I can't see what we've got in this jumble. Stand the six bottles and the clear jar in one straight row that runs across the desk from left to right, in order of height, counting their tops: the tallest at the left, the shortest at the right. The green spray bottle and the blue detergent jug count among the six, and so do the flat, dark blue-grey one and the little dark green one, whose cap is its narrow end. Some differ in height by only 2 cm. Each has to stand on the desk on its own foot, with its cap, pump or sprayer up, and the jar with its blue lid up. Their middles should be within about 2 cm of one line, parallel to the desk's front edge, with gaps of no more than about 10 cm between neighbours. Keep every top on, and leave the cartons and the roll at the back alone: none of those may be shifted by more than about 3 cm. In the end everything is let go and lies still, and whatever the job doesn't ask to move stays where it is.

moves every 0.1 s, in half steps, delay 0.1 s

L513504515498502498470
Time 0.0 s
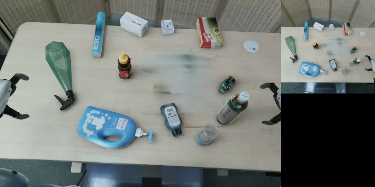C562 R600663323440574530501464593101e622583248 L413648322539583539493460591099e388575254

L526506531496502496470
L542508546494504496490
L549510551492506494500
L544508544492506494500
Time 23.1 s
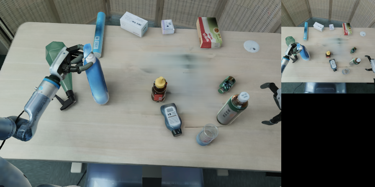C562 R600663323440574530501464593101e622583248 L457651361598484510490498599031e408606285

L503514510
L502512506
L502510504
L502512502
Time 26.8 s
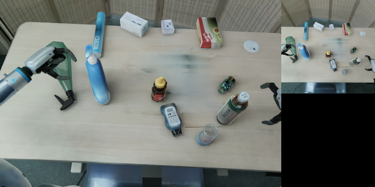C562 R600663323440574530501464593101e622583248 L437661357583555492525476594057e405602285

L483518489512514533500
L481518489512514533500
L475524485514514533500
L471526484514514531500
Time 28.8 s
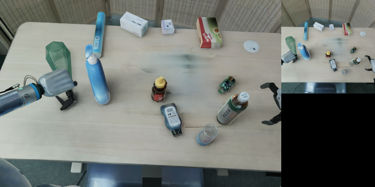C562 R600663323440574530501464593101e622583248 L424684350478593529584503554057e402587288

L504518506516510529500
L504518504513508527500
L506514500507504516500
L506514500502500506500
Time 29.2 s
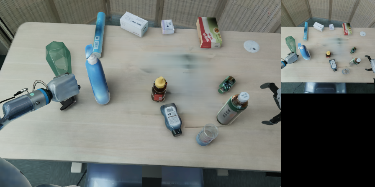C562 R600663323440574530501464593101e622583248 L424687351462582542586515549057e402588288

L500512504504500506500
L500514504504502506500
L500514506504502506500
L500514506502500506500
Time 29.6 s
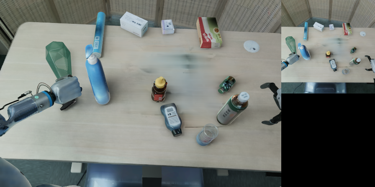C562 R600663323440574530501464593101e622583248 L425690352459579545586517548057e403590288

L500508502
hold
hold
hold
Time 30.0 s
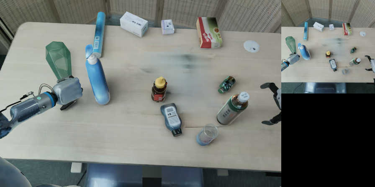C562 R600663323440574530501464593101e622583248 L425691352457578545585519548057e404592288

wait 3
L500522508
L501542512
L500534508
L500526508
L501526510
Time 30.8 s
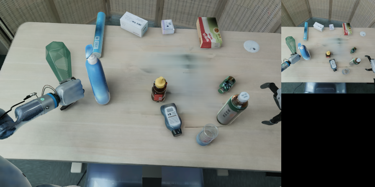C562 R600663323440574530501464593101e622583248 L425697354457578545585519549057e406598288

L502526508
L502520506
L500516504
L500514504
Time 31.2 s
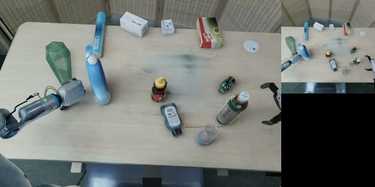C562 R600663323440574530501464593101e622583248 L425702356457578545585519549057e409604288

L500514504
L500512504
L500512502
L500510502
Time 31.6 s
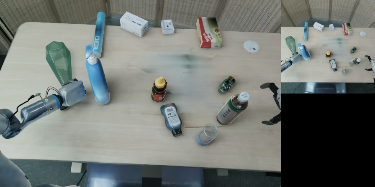C562 R600663323440574530501464593101e622583248 L425705356457578545585519549057e411607287

L500504500
hold
hold
hold
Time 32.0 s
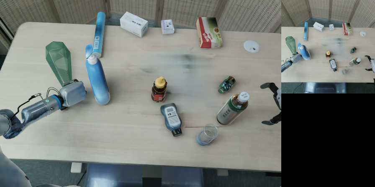C562 R600663323440574530501464593101e622583248 L425705357457578545585519549057e412608287

L500500500500502500460
L500500500500502500460
L500500502502500502465
L502500500500500500476
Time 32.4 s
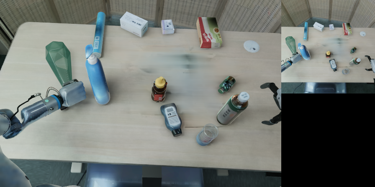C562 R600663323440574530501464593101e622583248 L425705357457578546585519548028e412608287

L502500500500500498476
L500500502500500500476
L502492492496500498490
L503482484490500497490
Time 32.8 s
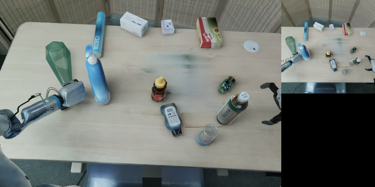C562 R600663323440574530501464593101e622583248 L425705356458579545586519548028e411607287

L505466474482500495490
L506454466477500491490
L504444462471500490490
L504442462469500490490
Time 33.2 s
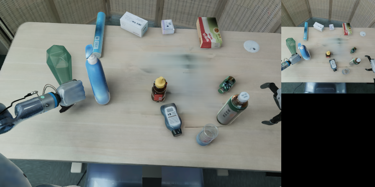C562 R600663323440574530501464593101e622583248 L427698350463587533587520546028e407594291

L502438468469500490490
L503440472469500490490
L503434482471500490490
L505432484471500490490
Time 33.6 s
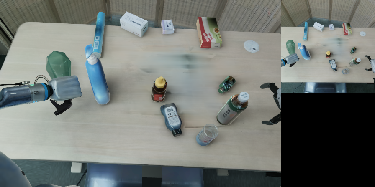C562 R600663323440574530501464593101e622583248 L428686343471595510588522542028e408577296

L503434490473498489490
L504436494473496489490
L506440502473496489490
L510442505473494487490
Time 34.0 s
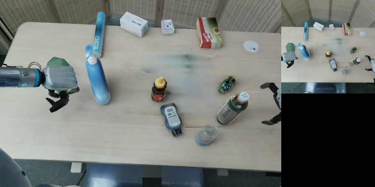C562 R600663323440574530501464593101e622583248 L430673339481597486588523541028e412568299

L513448509475490487490
L513452511477488487490
L515458515477486487490
L517464519479484487490
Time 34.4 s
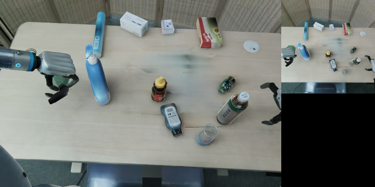C562 R600663323440574530501464593101e622583248 L433663341494594465586522546028e416566301

L515470523481482485490
L515472523481478485490
L511478523485476487490
L509480526487476487490
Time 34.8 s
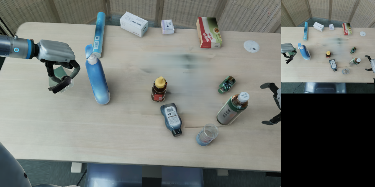C562 R600663323440574530501464593101e622583248 L437656345511587452580521556028e416570302

L505484526487472485490
L503486528489472485490
L497488526489470485490
L495488526491470484490
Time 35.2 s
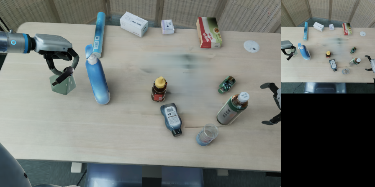C562 R600663323440574530501464593101e622583248 L438653350532579448569518570028e415574301

L489490525491470486490
L487492525493470484490
L481494523493468484490
L477494519493468484490
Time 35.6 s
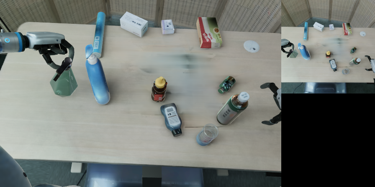C562 R600663323440574530501464593101e622583248 L436650355552571452554516583028e412575299

L473494515495468482490
L469494514497468482490
L464496510497468482490
L462496508497470482490
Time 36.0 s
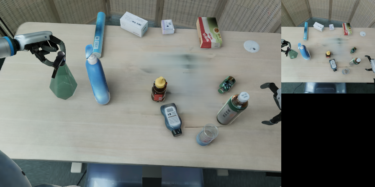C562 R600663323440574530501464593101e622583248 L431649358570562464536514592028e408577296

L476498505497482488490
L482500501499486490490
L480500501501484490490
L478502499499484490490
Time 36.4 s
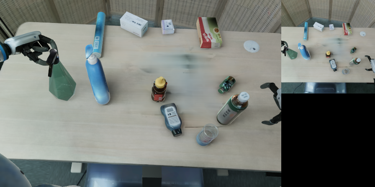C562 R600663323440574530501464593101e622583248 L425649359580554474523512596028e405578293

L482498501500486492490
L490498501500492494490
L490498499500494496490
L488498501502492494490
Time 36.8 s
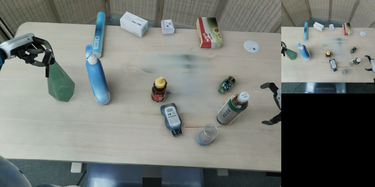C562 R600663323440574530501464593101e622583248 L422649359584550480516512598028e403579291

L486500499502490494490
L488500499502490494490
L494498500500494496490
L496498500
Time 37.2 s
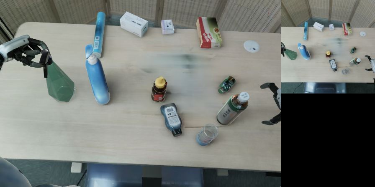C562 R600663323440574530501464593101e622583248 L420650358587547486511511599028e402580289

hold
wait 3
L498500502502500498490
hold
L502506500502502496490
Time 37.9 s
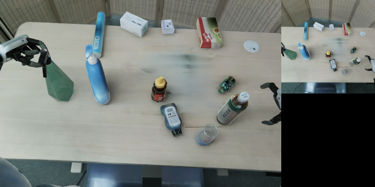C562 R600663323440574530501464593101e622583248 L419650359587547486510510599028e402581289

L502506500502504494490
L502508498
L500506498
L500504500500502498490
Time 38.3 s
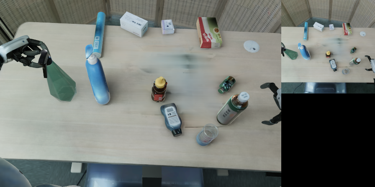C562 R600663323440574530501464593101e622583248 L420650359588544485512509599028e402585288

L500504500e502522496
L500506498
L500504498
hold
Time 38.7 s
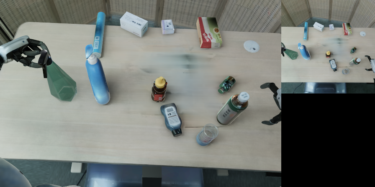C562 R600663323440574530501464593101e622583248 L420650359589544485513509599028e402587288

hold
R500500500500500500460 L500502500500500500540
R500500500500500500460 L500502500500500500540
R500500500500500500484 L500502500500500500527
L500498502502500500507
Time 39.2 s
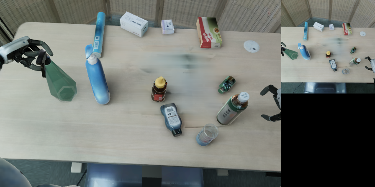C562 R600663323440574530501464593061e622583248 L420651358589544484513509599055e402587288

hold
hold
hold
R500498502494498502500 L490484501
R500496504490496505500 L480470503
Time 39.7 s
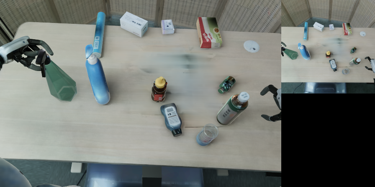C562 R600663323439574529501464593061e622582248 L420650359589543485513509599057e402587288

R501484516484494505500 L456468502506494504500
R501476522478492507500 L440476499512488507500
R500462530476490507500 L437496491517482511500
R498456532474490505500 L445512487519480513500
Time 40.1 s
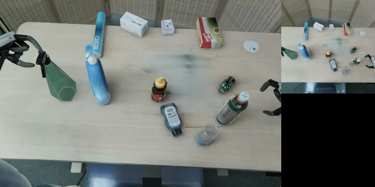C562 R600660326434573516499477597061e621570253 L411646359588548493507502600057e400586285

R493450526472494505500 L459516484515480513500
R493450520474496505500 L469510486513484517500
R497470512484496501500 L483502491507490510500
R494490504492496498500 L480496503505494510500
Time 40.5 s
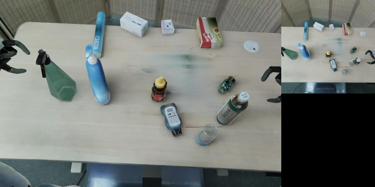C562 R599650331429571501496494600061e616552258 L403649356581558508496491600057e396581281

R486500501492500500500 L475494511505496518500
R484500503494500500500 L473492511505498518500
R488498503 L484494509503498510500
R496498500 L486496509500500508500
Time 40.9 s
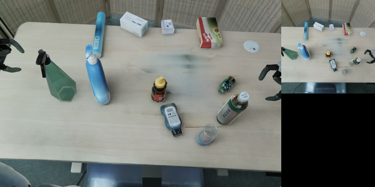C562 R596650332429571497495499600061e614549259 L398648357574566512495487599057e396579280

L488496509500500506500
L486496509502500508500
L488498509500500508500
L488498509500500506500
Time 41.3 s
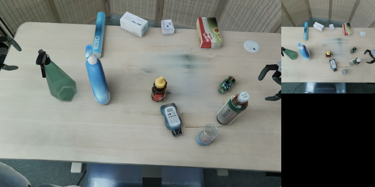C562 R596650332429571497495499600061e614549259 L396648359571569513496486599057e396578280

L488496509500500506500
L492500504
hold
hold
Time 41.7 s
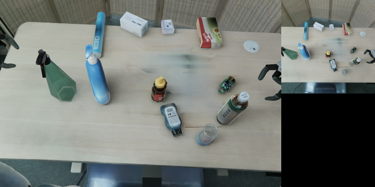C562 R596650332429571497495499600061e614549259 L394647360569571513496486599057e396578281

hold
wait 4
R482520501
R466534500
R468526498
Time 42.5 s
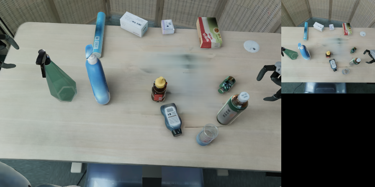C562 R594652332431572497494499600061e614551260 L394647360569571513496486599057e396578281

R478520499
R480522499
R476522497
R482516499
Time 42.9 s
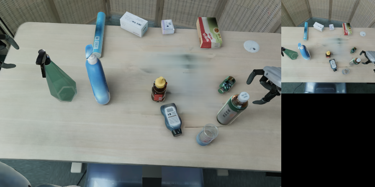C562 R589657332430571497495499600061e615555263 L394647360569571513496486599057e396578281

R486514499
R490512499
R490512499
R490510497
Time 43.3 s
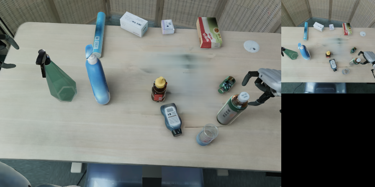C562 R587659332430571497495499600061e616558264 L394647360569571513496486599057e396578281

R490510497
R492510498
R494508498
R498504498
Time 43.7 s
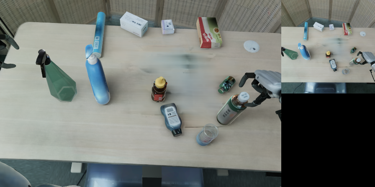C562 R585661331430571497495499600061e616560265 L394647360569571513496486599057e396578281

hold
hold
R500502500498500500460
R500502500498500500460
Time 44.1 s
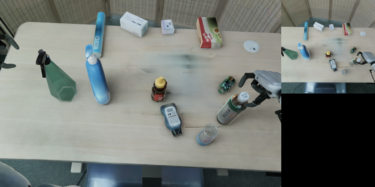C562 R585661331430571497495499600047e616560265 L394647360569571513496486599057e396578281

R500500500500500500469
R502500500500500500475
R500500500500500500475
R500500500500500500475
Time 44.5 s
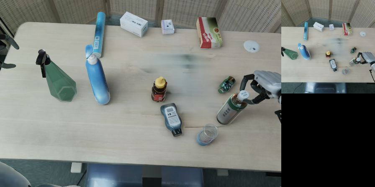C562 R585661331430571496495500600029e616560266 L394647360569571513496486599057e396578281

R500482500
R500464500
R500442506
R496430508
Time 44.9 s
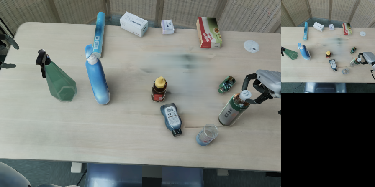C562 R585657330429571496495501600029e615556264 L394647360569571513496486599057e396578281

R496456508
R496484506
R498496502
R498496504
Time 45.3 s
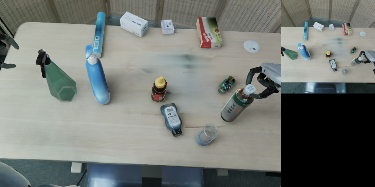C562 R585651331430571496495501600029e613549262 L394647360569571513496486599057e396578281

R498496504
R498496504
R498496504
R498496504
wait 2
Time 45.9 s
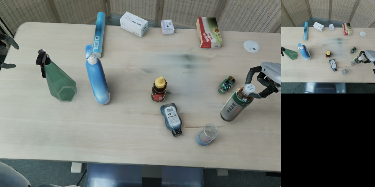C562 R585650331430571496495500600029e613549262 L394647360569571513496486599057e396578281

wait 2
R496480502
R494460504
R473474523500498502490
R452498539
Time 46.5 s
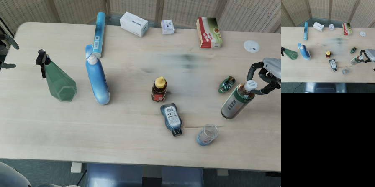C562 R583645333430571496495500600029e611546262 L394647360569571513496486599057e396578281

R452506533498498502490
R452512533
R450520539
R442520541
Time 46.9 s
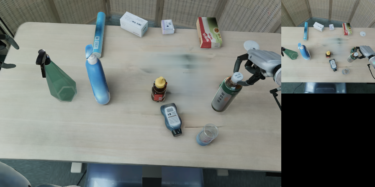C562 R574647340430571495493500600029e608547270 L394647360569571513496486599057e396578281

R467512526
R469512526
R458514538500500500490
R440512545
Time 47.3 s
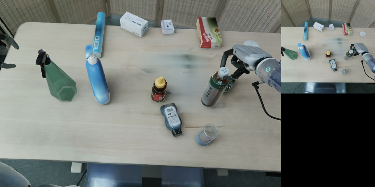C562 R565649347430571495493500600029e604551279 L394647360569571513496486599057e396578281

R465510526
R467506528
R458508538500498500490
R440504547
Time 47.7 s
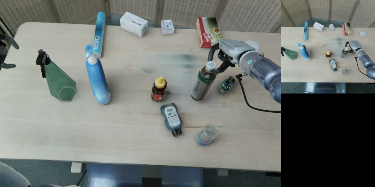C562 R557651355429571495493500600029e598554287 L394647360569571513496486599057e396578281

R461506526
R463502526
R456502538498498500490
R440498545
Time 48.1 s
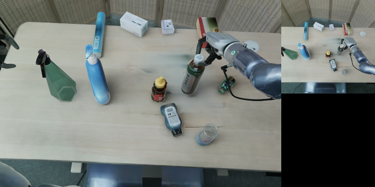C562 R548651362429570495492499600029e592556293 L394647360569571513496486599057e396578281

R461500526
R463500524500496500490
R454500535500496500490
R438494541500494500490
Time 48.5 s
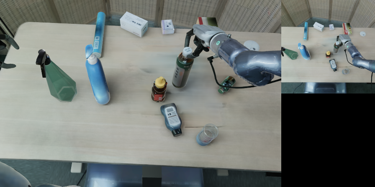C562 R539651369429570493490499599029e584557297 L394647360569571513496486599057e396578281

R461498522
R461500516
R449500523498496500490
R429494528500492502490
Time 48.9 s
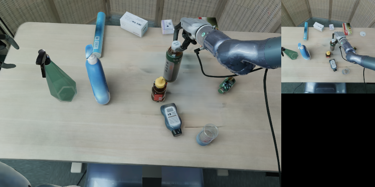C562 R529650375429570492488499599029e576557300 L394647360569571513496486599057e396578281

R457498516
R458504500
R444506493500496498490
R425502490500492500490
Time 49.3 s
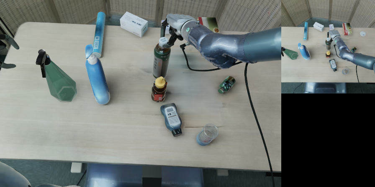C562 R518649377429570490485499599029e568558303 L394647360569571513496486599058e396578281

R458502494
R467508482
R458512468500498498490
R442516455500492500490
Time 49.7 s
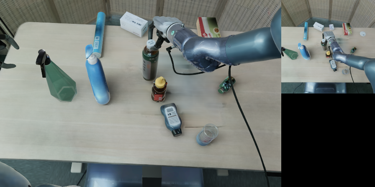C562 R507650374430570488482499598029e561559303 L394647360569571513496486599058e396578281

R465510474
R471510474
R466512464500498500490
R459518452
